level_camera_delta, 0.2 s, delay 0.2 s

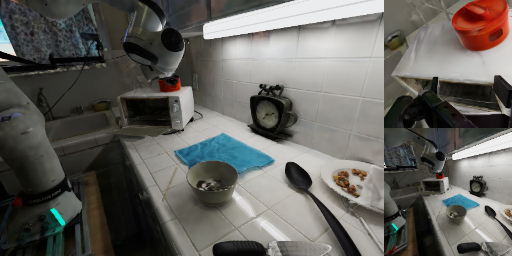R -158 119 867, -31 44 84, 90 42 12, 72. Camera 395, -3 38 92, 100 8 0

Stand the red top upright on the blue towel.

R543488559509490474501
